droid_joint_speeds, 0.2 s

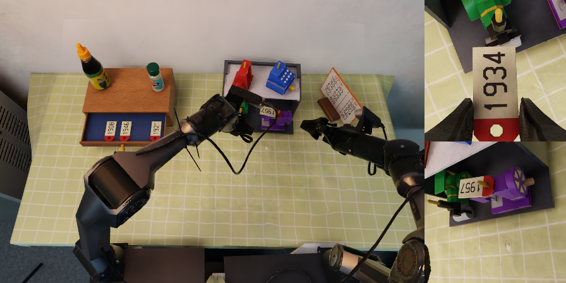R joints -20 78 -39 65 43 -45, 325 -251 171, 58 47 -67, -8 -78 -62, 95. L joints -46 115 -93 9 50 -23, 364 -19 133, 35 -14 -93, -43 -90 -2, 29. Camera -13 19 861, 40 2 -91, 2 -100 -1

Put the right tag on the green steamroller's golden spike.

[0.00, 0.00, 0.00, 0.00, 0.00, 0.00, 0.04, 0.02, 0.10, -0.10, -0.01, 0.00, 0.02, 1.00]
